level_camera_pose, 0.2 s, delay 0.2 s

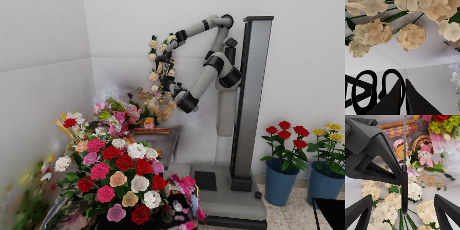R -67 203 1404, -29 96 4, -95 -29 13, 74. L -75 260 1403, -58 -17 79, -30 95 -2, 5. Camera 631, 0 34 94, 100 0 0
R483551601471596504405471513074 L481565601442483579470595498005

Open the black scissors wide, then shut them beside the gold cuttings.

R483551601471596504405471513000 L481565601442483579470595498000
